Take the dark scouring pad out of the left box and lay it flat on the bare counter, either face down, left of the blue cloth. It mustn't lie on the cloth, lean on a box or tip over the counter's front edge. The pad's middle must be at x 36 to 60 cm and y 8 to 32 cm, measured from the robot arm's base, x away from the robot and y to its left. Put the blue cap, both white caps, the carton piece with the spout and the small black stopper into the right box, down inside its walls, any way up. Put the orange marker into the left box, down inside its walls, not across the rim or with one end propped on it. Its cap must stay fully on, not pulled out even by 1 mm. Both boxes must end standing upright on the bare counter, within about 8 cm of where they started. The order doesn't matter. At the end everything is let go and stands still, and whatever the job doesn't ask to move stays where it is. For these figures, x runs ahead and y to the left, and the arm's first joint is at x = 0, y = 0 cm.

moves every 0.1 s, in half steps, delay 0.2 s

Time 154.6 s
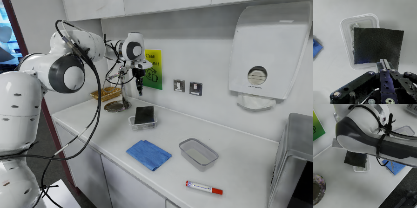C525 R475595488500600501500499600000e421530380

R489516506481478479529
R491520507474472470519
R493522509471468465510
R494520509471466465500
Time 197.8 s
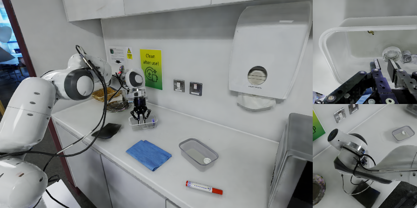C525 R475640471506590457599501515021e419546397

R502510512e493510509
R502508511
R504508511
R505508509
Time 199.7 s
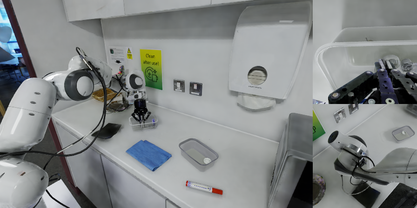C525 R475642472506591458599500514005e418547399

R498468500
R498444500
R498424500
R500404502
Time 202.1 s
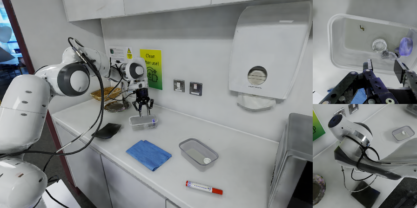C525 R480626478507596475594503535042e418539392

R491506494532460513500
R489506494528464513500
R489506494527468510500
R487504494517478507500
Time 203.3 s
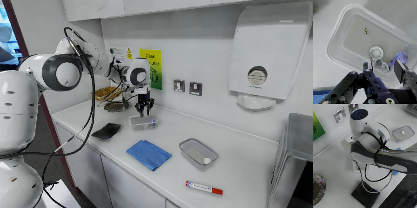C525 R480626478500600499578501563042e419530380

hold
hold
hold
hold
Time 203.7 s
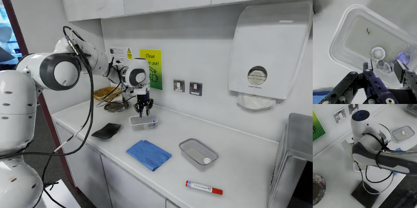C525 R479626478500600500578500563042e418529379

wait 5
R504528501
R504554503
R504580503
R504596503
R504586503
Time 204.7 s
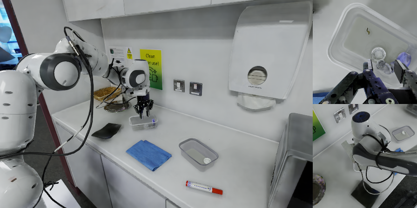C525 R480629477500600500578500563042e419529380

R503570505
R503544505
R503526505
R503512505
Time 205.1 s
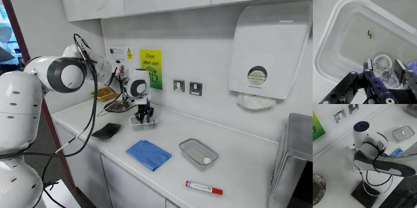C525 R480641477500600500578500563042e420532383

R503506505
R504506503
R504506503
R504506503
R504506503
R504506503500500500460
R504504503500500500460
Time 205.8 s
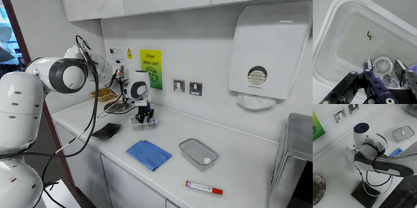C525 R480643477500600500578500563042e421533383

R502502502500500500462
R502500502500500500469
R502500502500500500469
R502500502500500500469
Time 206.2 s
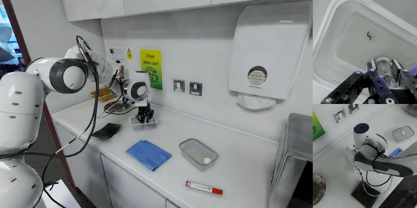C525 R480644477500600500578500563030e421533384

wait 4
R502494502
R500488502
R500476500
R498466500
R494446497
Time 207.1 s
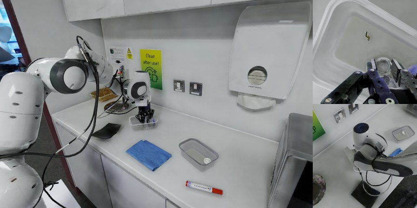C525 R480643478500600500578500563030e421533384

R491428493
R487404490
R484388487
R484412485
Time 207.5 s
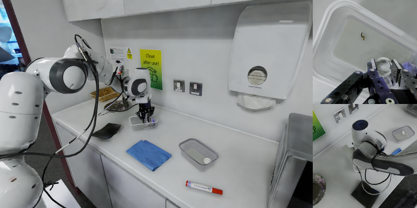C525 R481638480501600501578499563030e421532383

R484442483
R484472483
R484488483
R486492486
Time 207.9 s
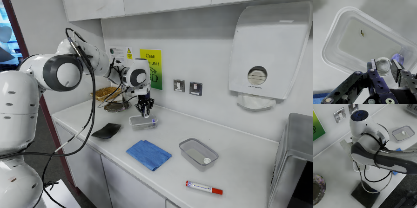C525 R481627480501600502578498563030e419530381

R488490488
R489490490
R493490493
R495494495
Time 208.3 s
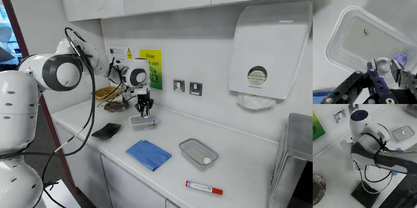C525 R480626479500600500578500563030e419530380

R495500495
R497504495
R498504498
hold
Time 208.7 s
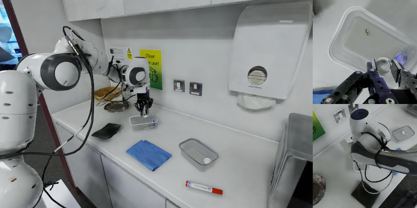C525 R479625478500600500577500563030e418529380

hold
hold
hold
R522500479502494500490
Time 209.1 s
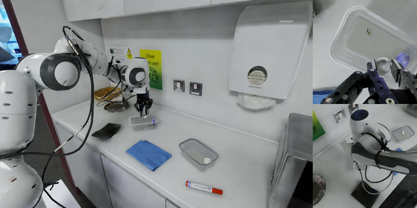C525 R479625478500600499578501563030e418529379

R541500456502486500490
R546500451502484500490
R556498440502480500490
R559496436502476500490
R562496431502472500490
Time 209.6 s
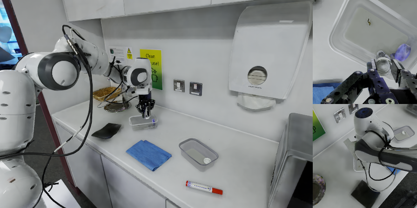C525 R483625473500600499576501565030e419528377

R549498445502476500490
R550498443504476501490
R552500441504476501490
R559500434504472501490
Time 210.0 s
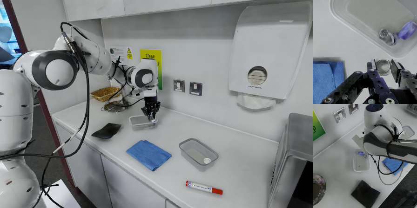C525 R492625463500600498570501572030e420526374

R549498447504478501490
R551498445504476501490
R551498445504474503490
R558498438504472503490
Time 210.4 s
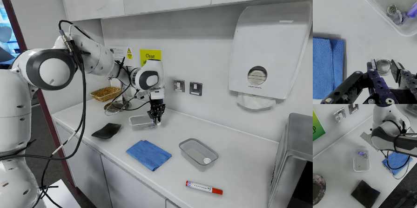C525 R500625454500600498563501578030e422525370

R549498449504478503490
R551498447504478503490
R551498445506476503490
R556498438506472503490
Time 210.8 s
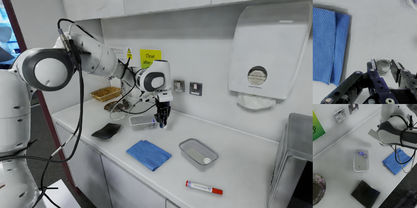C525 R508624444501600498555502584030e423524368

R546498451506478503490
R549498449506478503490
R551496449506476503490
R558496442506472503490
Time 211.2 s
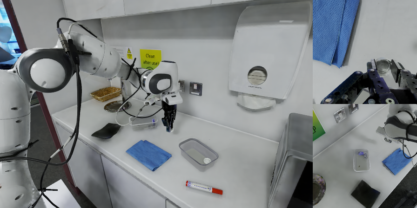C525 R515624436501600497547502588030e425524365

R548498455506478503490
R552498454508478503490
R556498452508476503490
R563496447508474503490
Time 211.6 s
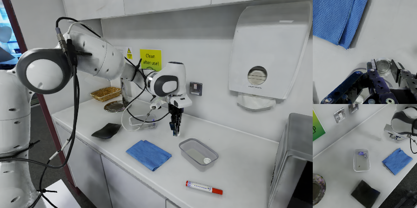C525 R523624425501600497538502593030e427524363

R557498460508478503490
R561498461508476503490
R565502460508474503490
R574504453505474505490
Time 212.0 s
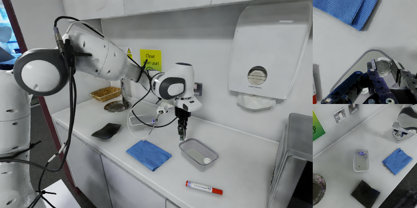C525 R530623415501600497529502596030e429524361

R566508464505478505490
R562532469505480505490
R554554476505480505490
R554564480505482505490
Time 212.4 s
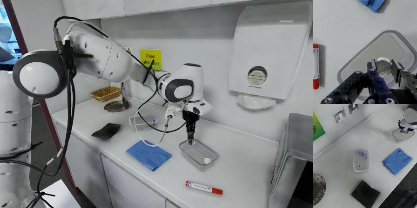C525 R537623406502600498520502598030e431525359

R548570491506486503490
R540566502508490503490
R533558511508492501490
R528548515508492501490
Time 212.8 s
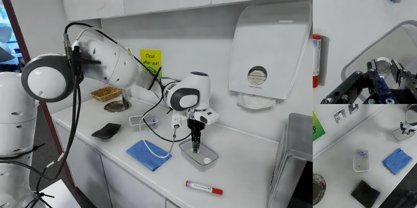C525 R541631401500600497514503599030e435527359

R524540514508494501490
R522530514508494501490
R520528513506494501490
R520526511506494501490
